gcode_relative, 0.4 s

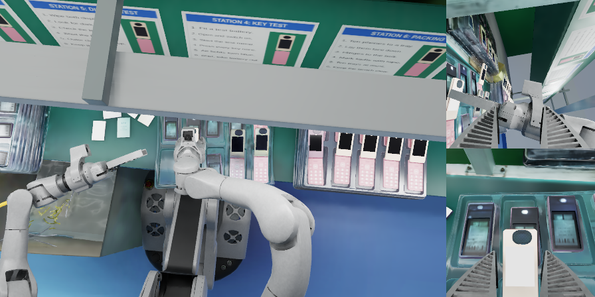R 561 3 51, 45 9 -89, 12 -99 -4, 65. L 477 145 202, 45 -89 4, -17 -4 98, 62. Camera 346 -137 1328, 15 2 -99, 9 -100 0

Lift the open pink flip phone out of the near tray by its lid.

T1 G91 G1 X4.1 Y1.3 Z-6.9 A0.0 B0.0 C0.0 S65.6
T2 G91 G1 X0.0 Y0.0 Z0.0 A0.0 B0.0 C0.0 S62.4
